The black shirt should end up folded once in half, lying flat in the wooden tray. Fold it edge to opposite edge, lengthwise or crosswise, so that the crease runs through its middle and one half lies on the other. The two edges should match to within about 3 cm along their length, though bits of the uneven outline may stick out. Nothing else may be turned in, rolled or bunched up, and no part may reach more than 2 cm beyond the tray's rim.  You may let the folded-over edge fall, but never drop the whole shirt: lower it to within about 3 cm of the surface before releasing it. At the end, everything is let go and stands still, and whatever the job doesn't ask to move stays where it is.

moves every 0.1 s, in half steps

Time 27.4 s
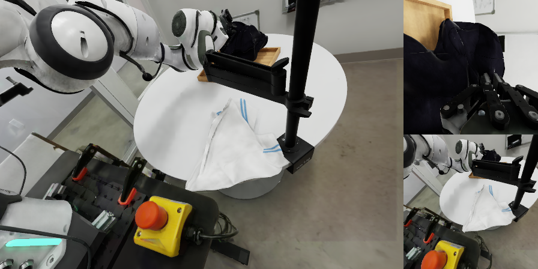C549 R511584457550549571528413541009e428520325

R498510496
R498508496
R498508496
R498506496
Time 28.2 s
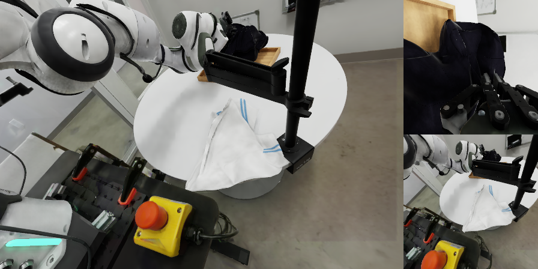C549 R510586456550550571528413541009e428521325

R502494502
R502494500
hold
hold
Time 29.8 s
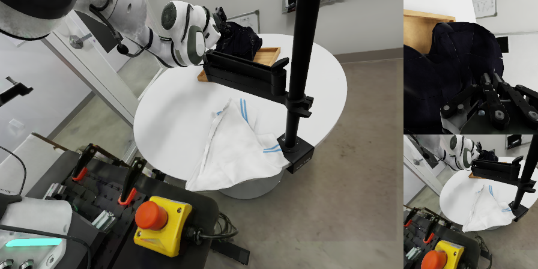C549 R503583450547556569535417544009e428495333

R450590381469508512491
R459552398475510509491
R472520427481508507491
R473510433483508506491
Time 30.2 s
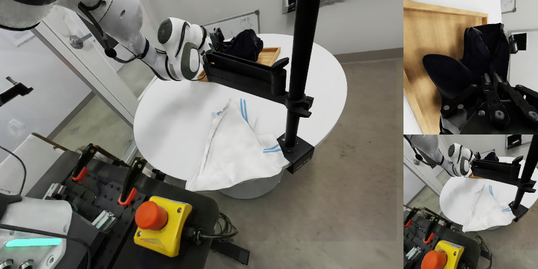C549 R497594440545563563540423549009e426491334

R475512435482506504491
R475524431480506505491
R480526436482506504491
R480532436482504504491
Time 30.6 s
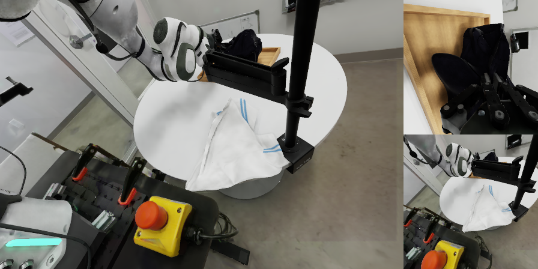C549 R495594437545564562541423549009e425487335

R480538436480504505491
R480542436480504505491
R480544436481504507491
R480546436481504507491
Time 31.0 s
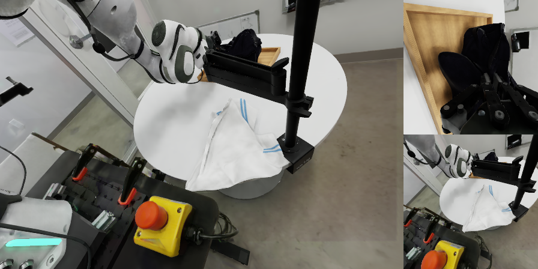C549 R494594435545564562541423549009e425486335

R480548436481504507491
R478550436479504507491
R478550440479504509491
R479544444481504507491
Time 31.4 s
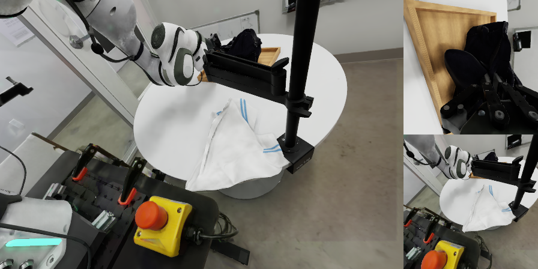C549 R493596432545565561541424550009e425485335

R479542450481504507491
R482540452481504507491
R484538454481504507491
R484538454483502506491
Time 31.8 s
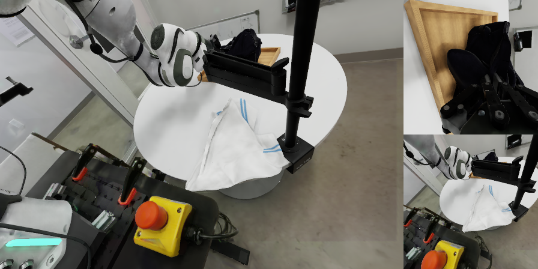C549 R493596432545565561542424550009e424485335

R484538456483502506491
R484536456483502506491
R484536458483502506491
R486536457483502506491
R486536457483502506491
R479534448481504507491
R474532441481504509491
R472530437479504509491
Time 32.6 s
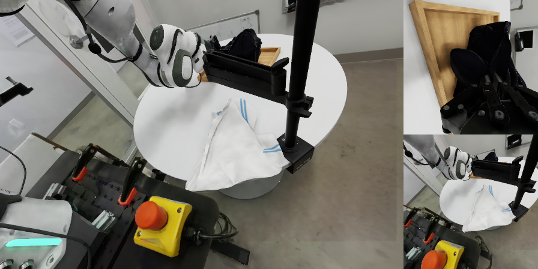C549 R492597430545566560542425551009e424484335

R472530441481504509491
R474530441481504509491
R474532443481504509491
R474532443481504509491
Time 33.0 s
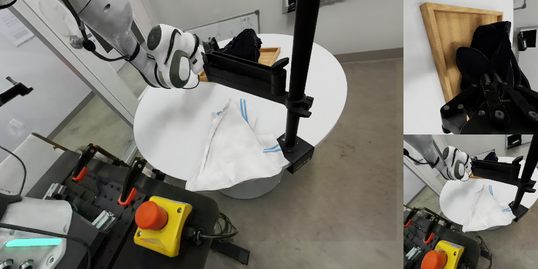C549 R490597428544568559544426552009e424482335

R474532443481506509491
R475532445481506509491
R479526450483504506491
R489510465486504504491
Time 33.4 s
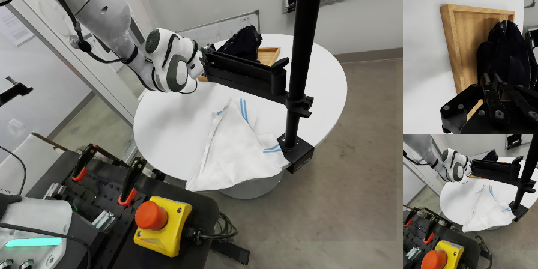C549 R487602424543571556546430555009e424481335

R498498472488504502491
R501494476490504501491
R501494476490504501491
R501494476490504501491
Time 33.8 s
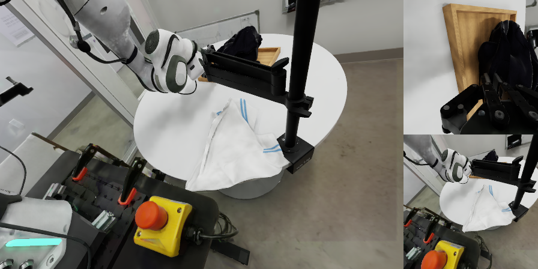C549 R487602423543572555546430555009e423481335

R501494480490504501491
R502492486492502501491
R503494490
R503498494
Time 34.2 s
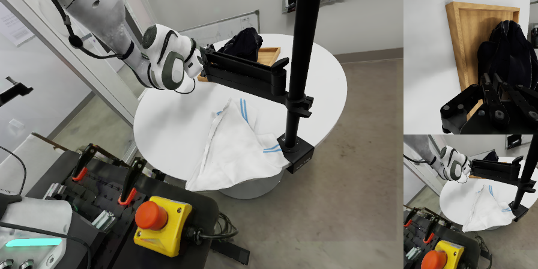C549 R487601421543574552548433557009e422477335

R503502496
R502504500
R500504502
R501502504
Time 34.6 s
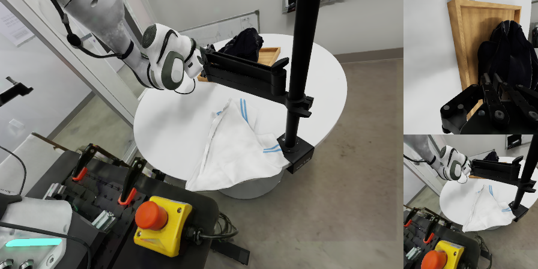C549 R487601420543575551548433557009e422477335

R501502506
R501502506
R501502506
R501502506
R501502506
R502502504
R502502504
R502502504
R502502504
R502502504
R502502504
R502502504
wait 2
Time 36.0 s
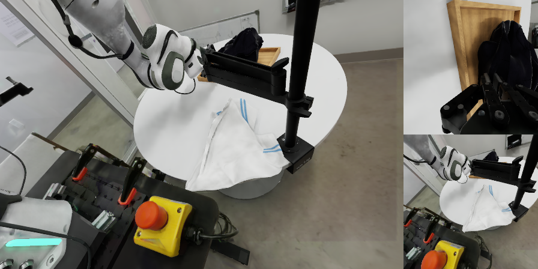C549 R487601420543574551547433557009e422477335

hold
hold
hold
hold
R500498498500500500524
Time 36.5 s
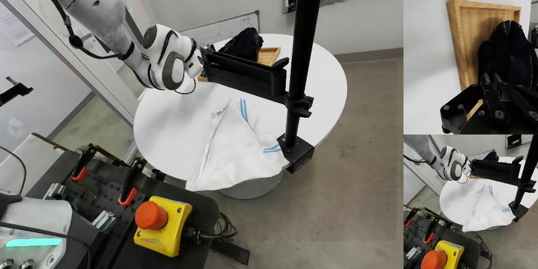C549 R487601421543574551547433557010e422478335

R500500498500500500524
R500500498500500500523
R500500498500500500515
R500500498500500500506
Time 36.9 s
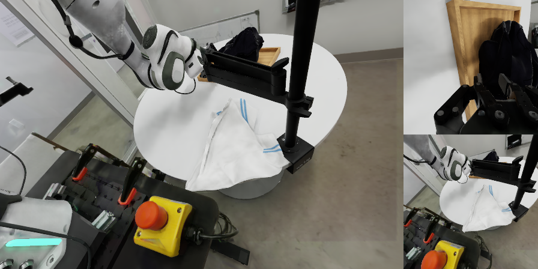C549 R487601421543574551547433557034e422478335

hold
hold
hold
hold
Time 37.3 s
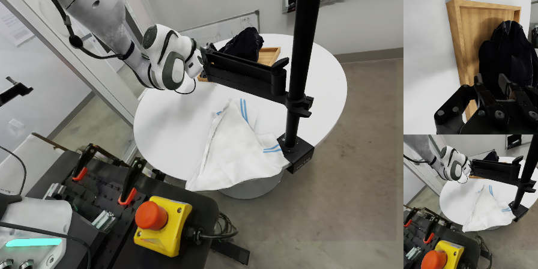C549 R487601420543574551547433557033e422477335

hold
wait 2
R480470482495500505517
R461442465487500512518
R453404462476500519531
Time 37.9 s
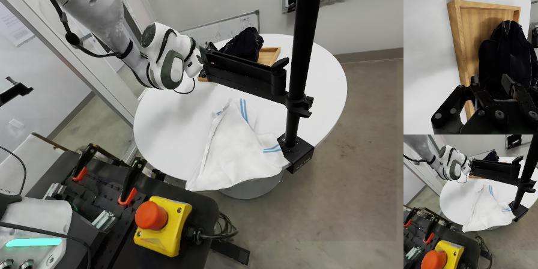C549 R486599419542575550548434558048e422473335

R447372463465500529523
R455344478460500533531
R466330484458500536523
R471372480469498526514
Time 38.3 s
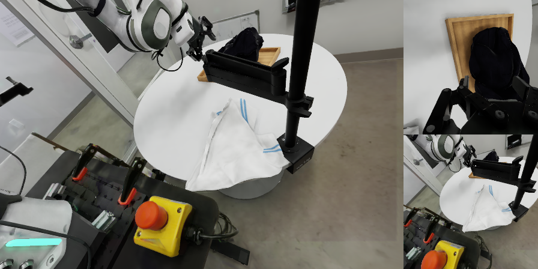C549 R483583421533586539556449566077e418455330

R474424473480498517506
R475478465487496508500
R479510464488496504500
R482516472490496503500
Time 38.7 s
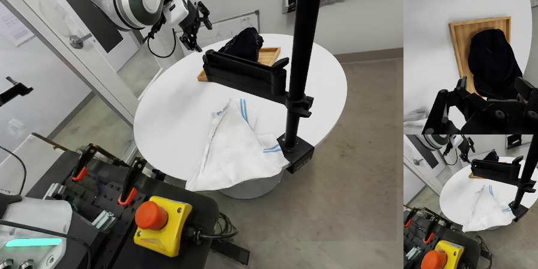C549 R482573420527590534559457568083e416446326

R488506481492496503500
R491498489494498501500
R495492495
R496490497
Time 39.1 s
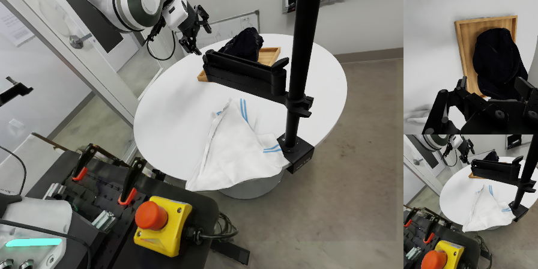C549 R481574417527591531558459570083e415446326

R496490499
R498492498
R500496498
hold
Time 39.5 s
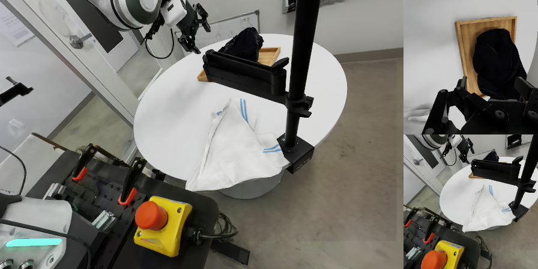C549 R480573417526591531558460570083e415445326

hold
hold
hold
hold
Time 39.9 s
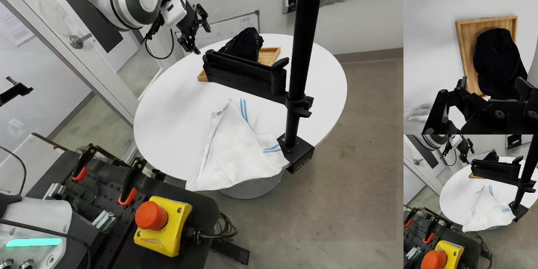C549 R480573417526592530558460571083e415445326

hold
hold
hold
hold
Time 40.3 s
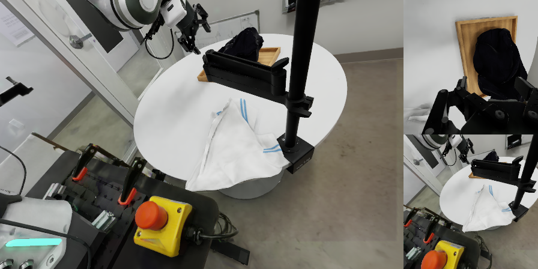C549 R480573417526592530558460571083e415445326

hold
hold
hold
hold
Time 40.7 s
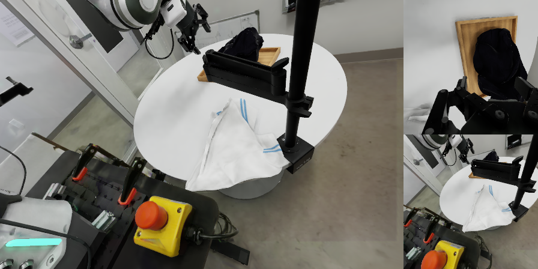C549 R480573417526592530558460571083e415445326

done
